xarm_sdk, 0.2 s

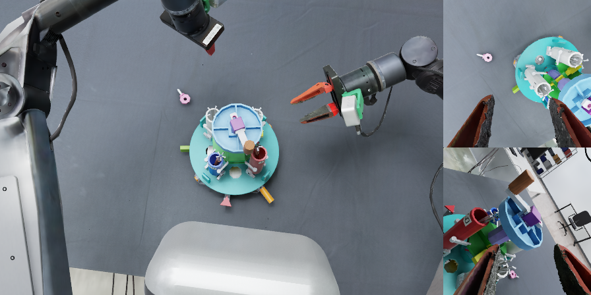R 457 -106 282, -44 86 -25, 49 47 74, 41. L 545 105 336, 4 -16 -99, -53 -84 11, 43. Camera 159 23 1027, 26 3 -96, 10 -99 0
right.set_servo_cartesian([456.8, -105.7, 282.1, 109.1, -38.8, -164.9])
right.set_gripper_position(425)
left.set_servo_cartesian([545.0, 105.2, 336.2, 173.4, -6.8, -31.3])
left.set_gripper_position(443)

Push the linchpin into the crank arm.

right.set_servo_cartesian([456.8, -105.7, 282.2, 109.0, -38.8, -164.9])
right.set_gripper_position(434)
left.set_servo_cartesian([555.4, 107.2, 303.4, 174.4, -7.4, -42.9])
left.set_gripper_position(452)
